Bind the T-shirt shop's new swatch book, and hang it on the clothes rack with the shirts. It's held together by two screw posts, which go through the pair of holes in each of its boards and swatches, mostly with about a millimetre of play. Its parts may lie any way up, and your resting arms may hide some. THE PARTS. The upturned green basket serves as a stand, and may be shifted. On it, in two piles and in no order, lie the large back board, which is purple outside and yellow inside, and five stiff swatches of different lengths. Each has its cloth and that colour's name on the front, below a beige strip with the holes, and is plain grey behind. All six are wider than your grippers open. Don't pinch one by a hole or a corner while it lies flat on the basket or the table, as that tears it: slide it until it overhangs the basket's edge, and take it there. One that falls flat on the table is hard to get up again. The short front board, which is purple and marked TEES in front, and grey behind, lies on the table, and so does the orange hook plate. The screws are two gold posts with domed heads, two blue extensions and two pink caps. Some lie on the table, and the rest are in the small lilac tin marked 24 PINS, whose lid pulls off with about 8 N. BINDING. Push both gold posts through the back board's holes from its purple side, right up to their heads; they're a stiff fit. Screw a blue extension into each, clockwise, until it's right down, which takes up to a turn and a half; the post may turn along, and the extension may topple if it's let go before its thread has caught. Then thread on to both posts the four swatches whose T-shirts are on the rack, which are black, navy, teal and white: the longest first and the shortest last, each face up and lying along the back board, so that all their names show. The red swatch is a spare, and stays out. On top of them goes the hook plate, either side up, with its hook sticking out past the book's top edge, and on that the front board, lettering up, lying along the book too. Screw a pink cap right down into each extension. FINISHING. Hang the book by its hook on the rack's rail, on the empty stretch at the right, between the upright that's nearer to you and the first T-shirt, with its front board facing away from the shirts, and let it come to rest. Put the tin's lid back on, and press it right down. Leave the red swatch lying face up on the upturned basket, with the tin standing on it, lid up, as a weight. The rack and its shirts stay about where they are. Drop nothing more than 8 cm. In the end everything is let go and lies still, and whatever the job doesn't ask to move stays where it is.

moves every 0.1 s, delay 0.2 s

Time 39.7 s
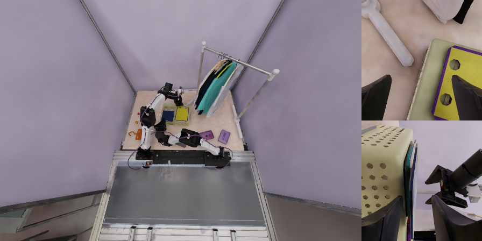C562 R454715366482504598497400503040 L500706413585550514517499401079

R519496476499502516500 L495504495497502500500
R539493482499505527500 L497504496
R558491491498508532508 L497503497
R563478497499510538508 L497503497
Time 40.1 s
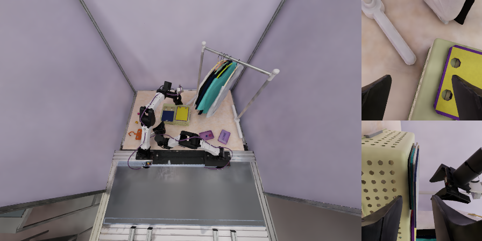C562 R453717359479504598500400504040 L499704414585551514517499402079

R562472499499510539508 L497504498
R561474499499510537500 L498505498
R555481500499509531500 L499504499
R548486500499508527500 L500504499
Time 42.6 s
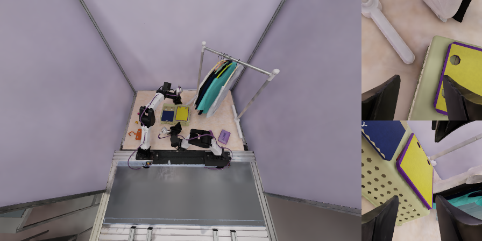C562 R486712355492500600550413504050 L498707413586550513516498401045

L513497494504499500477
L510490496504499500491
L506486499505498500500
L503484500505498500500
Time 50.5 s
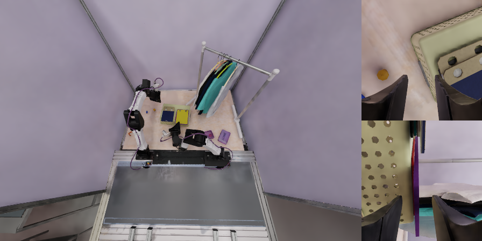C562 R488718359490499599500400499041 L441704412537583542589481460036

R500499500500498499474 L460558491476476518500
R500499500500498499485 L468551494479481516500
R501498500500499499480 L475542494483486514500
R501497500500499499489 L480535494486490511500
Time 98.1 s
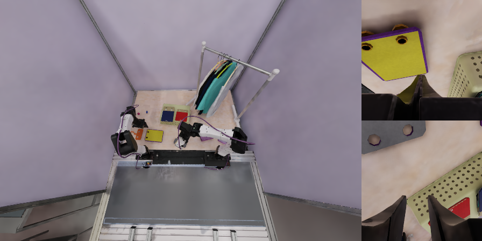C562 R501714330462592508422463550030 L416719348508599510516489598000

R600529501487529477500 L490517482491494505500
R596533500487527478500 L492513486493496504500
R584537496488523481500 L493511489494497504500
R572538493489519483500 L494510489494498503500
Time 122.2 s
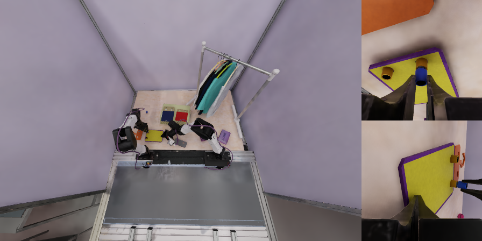C562 R447737331420544460448415511000 L414730344494600500548503588015

R505507499498501496500 L502501506495588502490
R504507499498501496500 L503501505495588501490
R504507499498501496500 L504502504494588501490
R504508498498501496500 L505502504494588501490
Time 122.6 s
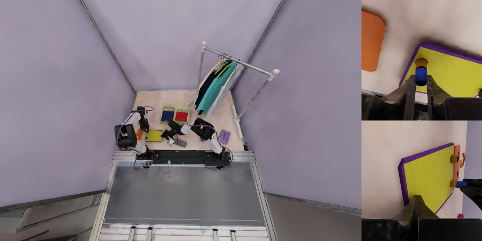C562 R447737331420544460448415511000 L415731345494600501597506524015

R504507498498501496500 L505502502494588500490
R504507499498501496500 L505502500494588500490
R505508499498501496500 L505502497494588499490
R504507499498501496500 L505502496494588499490
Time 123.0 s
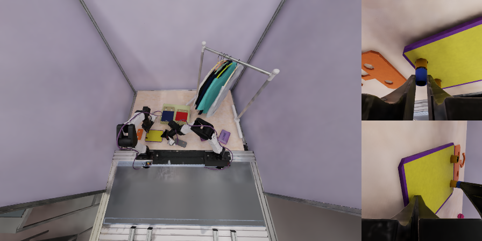C562 R447737331420544460448415511000 L416731345494600499583505444015

R504508498498501496500 L505502496494583499490
R504507499498501496500 L504502496494580499490
R504507499498501496500 L503502497495566499490
R505507499498501496500 L503502497496555499490
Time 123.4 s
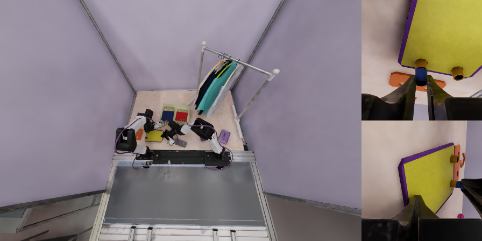C562 R447737331420544460448415511000 L417731344494600500518501402015

R504507499498501496500 L504502498497536499490
R504507499498501496500 L504501499498522499490
R504507499498501496500 L504501499499512499490
R504507499498501496500 L504501499499507498490
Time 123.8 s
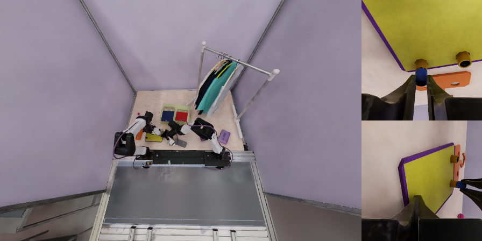C562 R447737331420544460448415511000 L417731343494600500470498405015

R504508499498501496500 L504501499500504498490
R504508498498501496500 L504501499500503498490
R504508499498501496500 L504501499
R504507499498501496500 L503501499
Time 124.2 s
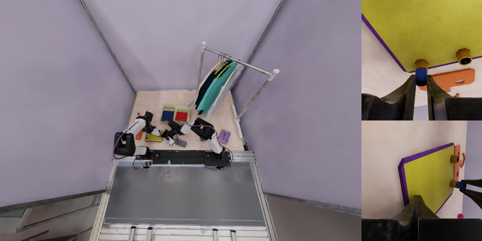C562 R447737331420544460448415511000 L417731343494600499463497407015

R505507499498501496500 L503501499
R504508499498501496500 L503501500
R504508499498501496500 L503501500
R504507499498501496500 L502501500
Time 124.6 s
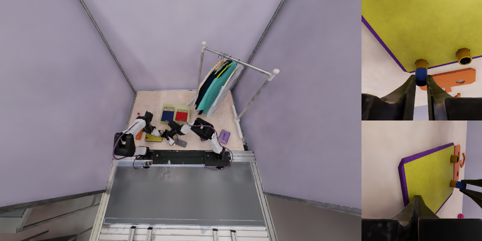C562 R447737331420544460448415511000 L417731343494600500462497408015

R504507498498501496500 L502501500
R504508498498501496500 L502501500
R504507499498501496500 L502501500
R505507499498501496500 L502501500
R505507499498501496500 L502501500
R504507499498501496500 L502501500
R504508498498501496500 L502501500
R504508498498501496500 L502501500499500499537
R504507499498501496500 L502501500500500499537
R505507499498501496500 L501500500500499499533
R505507499498501496500 L496499500
R504508499498501496500 L495498501500499503500
R504508498498501496500 L495498501500500503500
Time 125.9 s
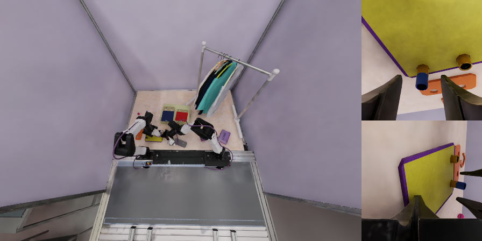C562 R447737331420544460448415511000 L418732343498600499462498408051

R504507499498501496500 L496498501500500503500
R504507499498501496500 L494498502502486503500
R504507499498501496500 L493499502503472503500
R504507499498501496500 L494499503504454503500
R504507499498501496500 L495498506505441503500
R504508499498501496500 L497495510507431502500
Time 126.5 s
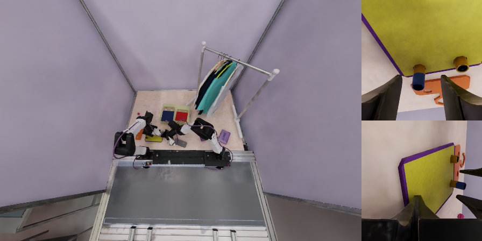C562 R447737331420544460448415511000 L417732342496600498475497403051

R504507499498501496500 L499493513509424502500
R504507499498501496500 L499493512509420501500
R504507499498501496500 L498493511509418501500
R504507498498501496500 L498494510509418501500
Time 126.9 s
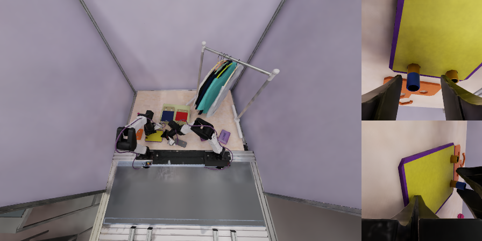C562 R447737331420544460448415511000 L417733342495600496535498406051

R504508498498501496500 L498494511509418501500
R504508499498501496500 L499494511509418502500
R505507499498501496500 L498494512508417502500
R505507499498501496500 L498495512508417502500
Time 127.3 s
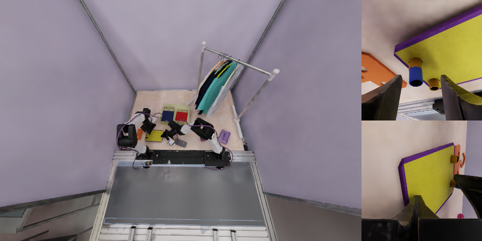C562 R447737331420544460448415511000 L416733342495600496591503458051

R504508499498501496500 L497495512508417502500
R504507499498501496500 L497495510508418502500
R504507499498501496500 L497494510508418502500
R504507499498501496500 L497494507508418502500
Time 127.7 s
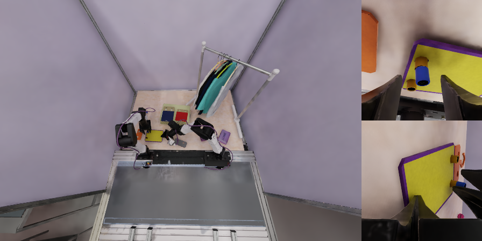C562 R447737331420544460448415511000 L415733342496600496594506535051

R504508498498501496500 L497494504508417502500
R504507499498501496500 L498496501507417502500
R504508499498501496500 L498496501507417502500
R504507499498501496500 L498497501506421501500
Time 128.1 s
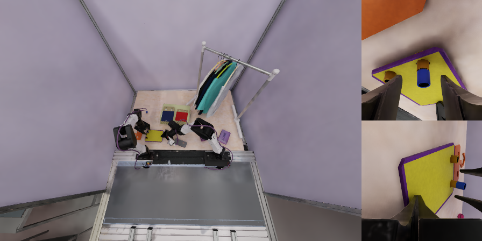C562 R447737331420544460448415511000 L415732343496600498542504591051

R504507499498501496500 L497497500506425501500
R504507498498501496500 L497497500504438501500
R504507499498501496500 L498497498503449501500
R504507499498501496500 L498497499502467501500
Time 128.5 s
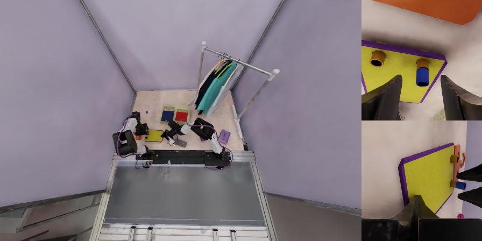C562 R447737331420544460448415511000 L415732343495600500472499596051

R504507499498501496500 L498498497501480501500
R504507499498501496500 L499498497500490501500
R504507499498501496500 L499499496499495501500
R504507499498501496500 L500499496
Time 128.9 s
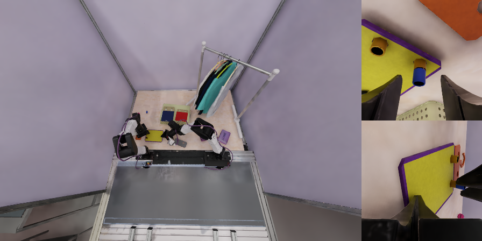C562 R447737331420544460448415511000 L414732344495600501441497581051

R504507499498501496500 L500499496
R504508499498501496500 L500499496
R504508499498501496500 L499499497
R504507499498501496500 L499500497
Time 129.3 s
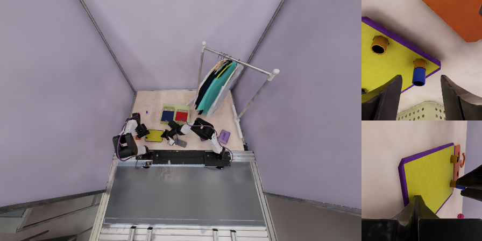C562 R447737331420544460448415511000 L414732344495600500438497579051

R504507498498501496500 L499500498
R504507499498501496500
R504508499498501496500
R505507499498501496500
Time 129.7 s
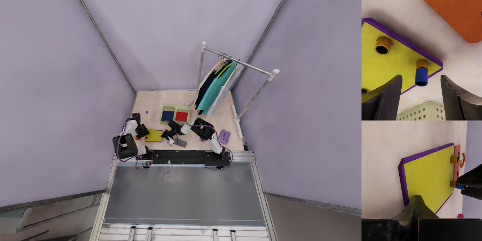C562 R447737331420544460448415511000 L414731343495600499438497579051

R504507499498501496500
R504507499498501496500 L500500501501500500460
R504507499498501496500 L500500501501500500460
R504507499498501496500 L500500501501500500460
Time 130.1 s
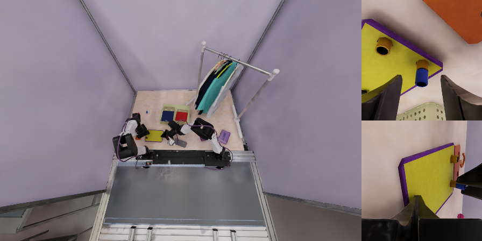C562 R447737331420544460448415511000 L414731343494600499438497579046

R504508499498501496500 L500500501501500500484
R504507499498501496500 L500500501500500500485
R504507498498501496500 L500500501500500500485
R504507498498501496500 L500501502500514500490
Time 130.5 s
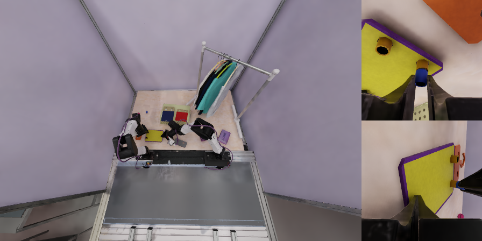C562 R447737331420544460448415511000 L414731342494600500438497579016

R504508499498501496500 L500502502499528500490
R505508499498501496500 L499502503498547500490
R505507499498501496500 L499503503496560500490
R504507499498501496500 L499502503494570499490
R504507499498501496500 L499502503493577499490
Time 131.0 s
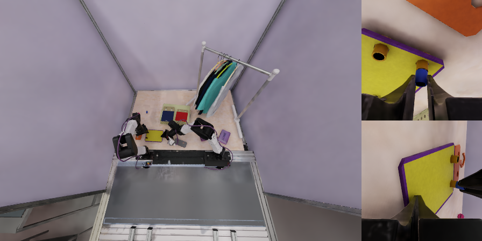C562 R447737331420544460448415511000 L414731343493600501460496592016

R504507499498501496500 L499503503493581499490
R504508499498501496500 L499503504494583499490
R504508499498501496500 L500503504494584500490
R504507498498501496500 L500503504494584500490
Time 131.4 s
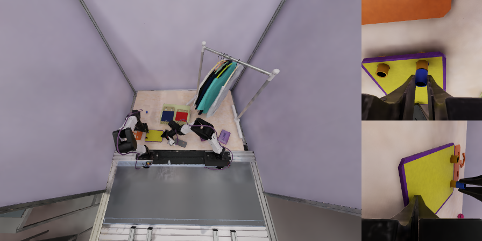C562 R447737331420544460448415511000 L414731343493600500527502596016

R504508499498501496500 L501503504494584500490
R504507499498501496500 L501503504493583499490
R504507499498501496500 L501504504493583499490
R504507499498501496500 L501504503492583499490
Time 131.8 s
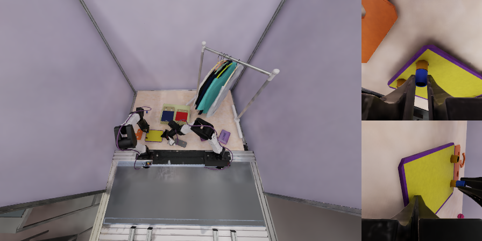C562 R447737331420544460448415511000 L414732344492600501587506549016

R504508499498501496500 L502504503492583499490
R504508499498501496500 L502504503492583499490
R504508499498501496500 L502505502492584499490
R504507499498501496500 L502505501492584499490
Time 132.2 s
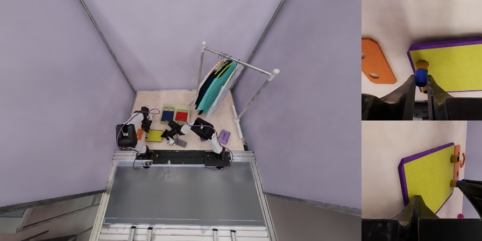C562 R447737331420544460448415511000 L415732345492600501596508473016

R504507499498501496500 L502505499493584499490
R504507498498501496500 L502505498492583499490
R504508499498501496500 L502505498493579499490
R504508499498501496500 L501505498493575499490
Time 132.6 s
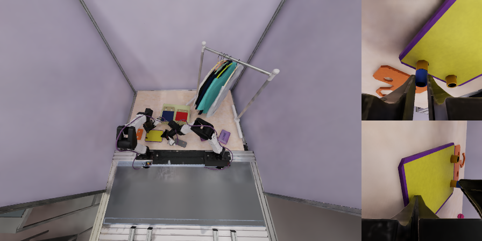C562 R447737331420544460448415511000 L416732344492600501549505413016

R504508499498501496500 L501505498494562499490
R504508499498501496500 L501505498494551499490
R504507499498501496500 L501505499495533500490
R504508499498501496500 L501505499496520499490
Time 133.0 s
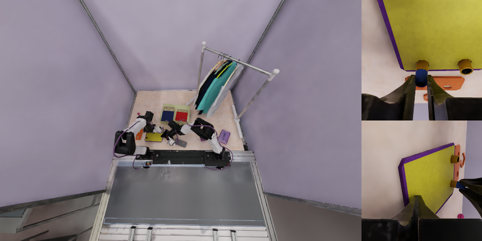C562 R447737331420544460448415511000 L416732344493600502484501401016

R504507499498501496500 L501505499497511499490
R504507498498501496500 L501505499498506498490
R504507499498501496500 L501505499499503498490
R504508499498501496500 L501505499499502498490
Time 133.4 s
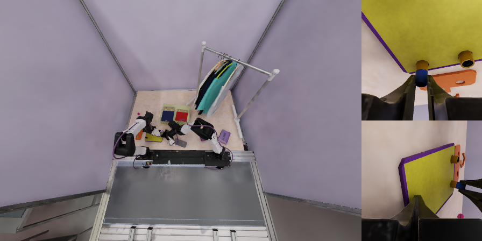C562 R447737331420544460448415511000 L416732344493600501464498407016

R505508499498501496500 L501505500
R504508499498501496500 L500504499
R504508499498501496500 L500504499
R504507498498501496500 L500505498
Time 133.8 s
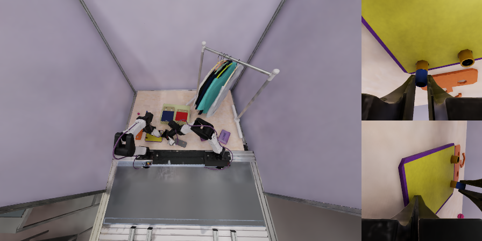C562 R447737331420544460448415511000 L416732344492600501462498408016

R504508498498501496500 L500505499
R504507499498501496500 L500505498
R505508499498501496500 L500504498
R505508499498501496500 L500505498498499499525
R504507499498501496500 L500505498498499499525
R504508499498501496500 L500504498499499499523
R504508499498501496500
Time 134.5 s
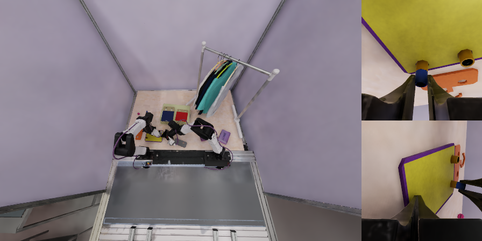C562 R447737331420544460448415511000 L416732344492600501461498408027

R504507499498501496500 L502498503
R504508498498501496500 L502498503
R504507499498501496500 L502498502
R504508499498501496500 L501496503501486499500
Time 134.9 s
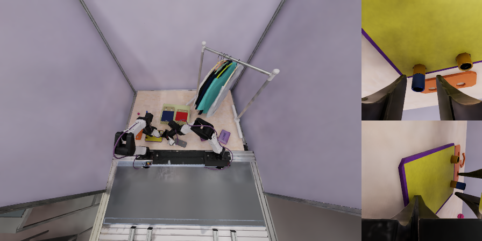C562 R447737331420544460448415511000 L416733343492600500462497408039

R504508499498501496500 L500494503502473499500
R504507499498501496500 L500493505504452499500
R504507499498501496500 L500492507506437499500
R504508499498501496500 L500493506506425499500
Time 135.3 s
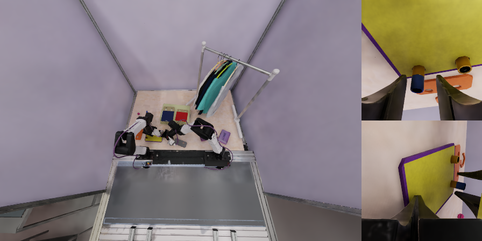C562 R447737331420544460448415511000 L416733343493600499473497404039

R504508499498501496500 L500494505506418499500
R504507499498501496500 L500495505506417500500
R504507499498501496500 L501495506507418500500
R504507498498501496500 L501495505506431500500
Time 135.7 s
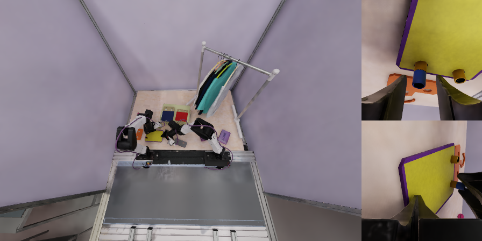C562 R447737331420544460448415511000 L415733344494600498538501407039

R504508499498501496500 L501495506506443500500
R504508499498501496500 L502495506505462500500
R504508499498501496500 L502496507503477500500
R504508498498501496500 L502496507503488500460
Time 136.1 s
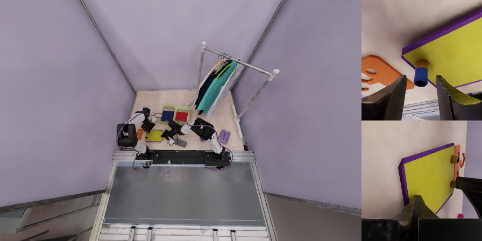C562 R447737331420544460448415511000 L414733344494600498585504448039

R504508499498501496500 L502496508502493501460
R504508499498501496500 L501495508503496501475
R504507499498501496500 L501495508502497501486
R504508499498501496500 L500495508502498501486
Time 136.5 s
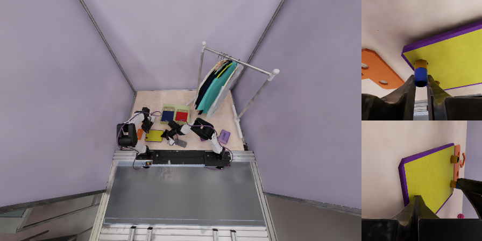C562 R447737331420544460448415511000 L415733344494600498591504460015

R504507499498501496500 L500496507502499501486
R504508499498501496500 L500498505501516501490
R504508499498501496500 L499499505500532500490
R504508499498501496500 L500499504499553500490
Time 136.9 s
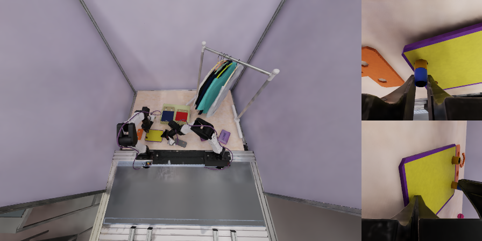C562 R447737331420544460448415511000 L415732344494600497593504462015

R504508499498501496500 L501500503498568500490
R504508499498501496500 L502500499497579500490
R504508499498501496500 L501501495495584501490
R504508499498501496500 L501502494495584501490
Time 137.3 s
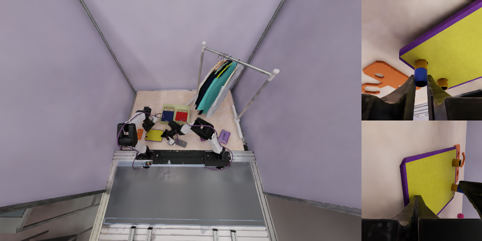C562 R447737332420544460448415511000 L415732346494600498569503428015

R504508499498501496500 L501503492494582501490
R504508499499501496500 L501504492495568501490
R504508499499501496500 L501504492495556501490
R504508499499501496500 L501505492496538501518
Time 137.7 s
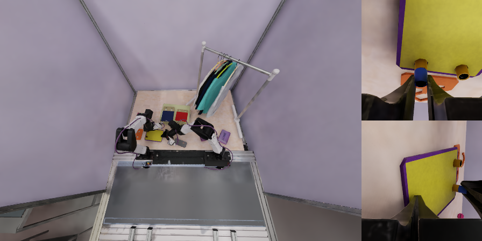C562 R447737332420544460448415512000 L415731346494600501503501400015

R504508499499501496500 L501505492496525501518
R504508499499501496500 L501505492497515500516
R504508499499501496500 L501506490497509500500
R504508499499501496500 L500506489497507500500
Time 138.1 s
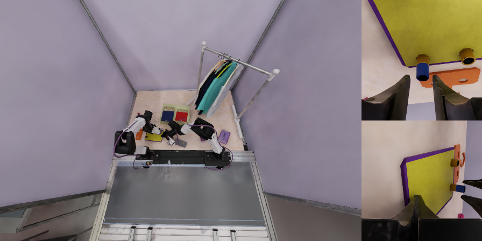C562 R448737332420544460448415512000 L416730347494600502469500405031

R504507499499501496500 L500506489497505500500
R504507499499501496500 L500505490497504500500
R504507499499501496500 L500504493498502500500
R504507499499501496500 L500503495
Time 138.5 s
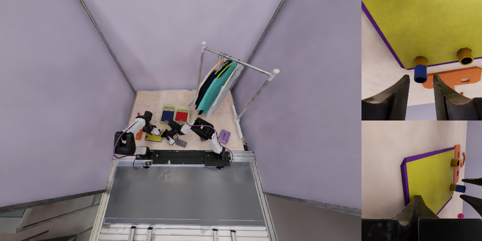C562 R448737332420544460448415512000 L416731346494600502464499407032

R504507499499501496500 L501502497
R504507499499501496500
R504507499499501496500
R504507499499501496500
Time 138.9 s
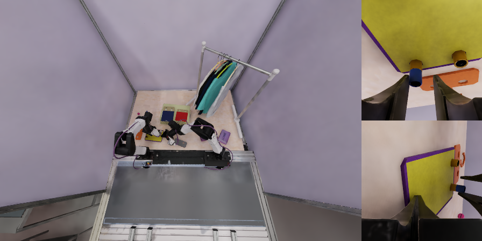C562 R448737332420544460448415512000 L416732344494600500462498407032

R504507499499501496500
R504507499499501496500
R504508499499501496500
R504507499499501496500
R504507499499501496500
R504507499499501496500
R504507499499501496500
R504507499499501496500 L499495495497499501500
R504507499499501496500 L499490490495500501500
R504507499499501496500 L500478498499497500500
R504507499499501496500 L500465509504494499500
R504507499499501496500 L499458525514482496500
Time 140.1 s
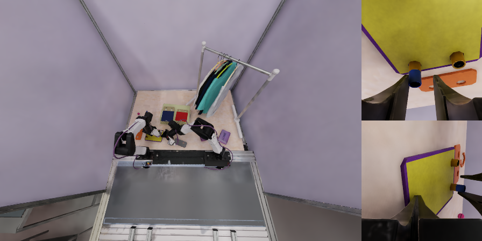C562 R448737332420544460448415512000 L416732343494600499462496407032

R504507499499501496500 L497458538522472494500
R504507499499501496500 L494465548529462489500
R504507499499501496500 L490468558534457486500
R504507499499501496500 L488472565538452482500
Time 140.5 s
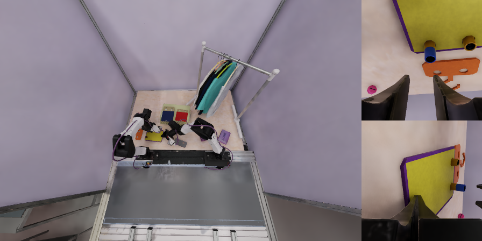C562 R448737331420544460448415512000 L416722349496600509476507403032

R504507499499501496500 L488472570541451479500
R504508499499501496500 L488474571542449474500
R504507499499501496500 L487476570543449471500
R504507499499501496500 L486483567544451466500
